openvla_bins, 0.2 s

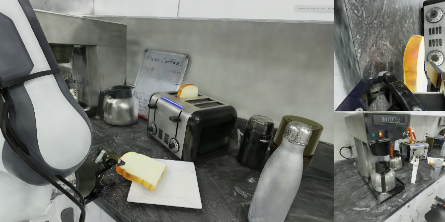R -139 163 496, 35 17 92, 47 -89 -1, 53. Camera 382, 10 -93 -35

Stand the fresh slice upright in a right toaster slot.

128 128 128 128 129 128 152
